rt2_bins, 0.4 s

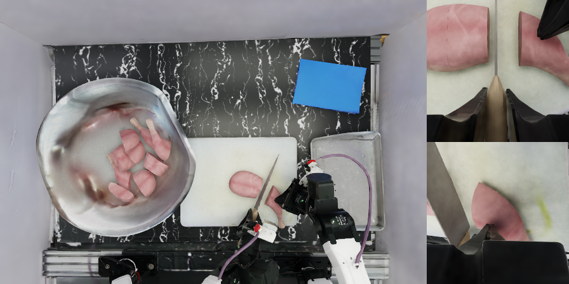R 254 -211 57, 12 30 -95, -38 -87 -32, 0. L 201 -128 49, 78 -31 -54, -38 -93 -1, 20. Camera 455 0 852, -2 1 -100, 0 -100 -1

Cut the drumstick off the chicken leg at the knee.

0 128 128 128 128 128 128 254 128 128 128 128 128 128 255
